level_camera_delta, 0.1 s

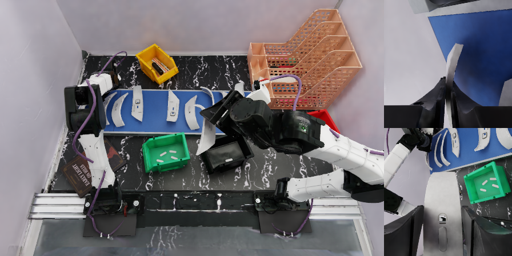R 59 585 363, -46 49 75, 66 75 -9, 45. L -439 882 638, -69 67 27, 60 74 -31, 3. Camera 946, 1 87 49, 100 -1 0

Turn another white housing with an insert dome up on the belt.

R500500500500500500455 L500505500501500499497
